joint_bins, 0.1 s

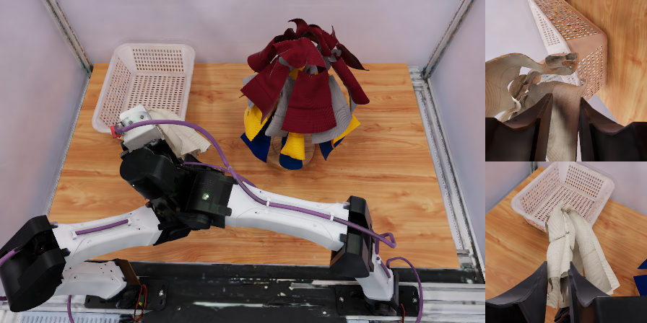R joints 79 117 121 -20 51 4, 236 205 339, 88 44 -19, 47 -87 15, 19. L joints -55 71 35 -1 -49 72, 289 157 162, 91 1 -41, -41 21 -89, 26. Camera -161 -6 962, 50 3 -87, 3 -100 -2

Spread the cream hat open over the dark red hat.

128 128 128 128 128 128 1 127 128 118 152 125 147 74
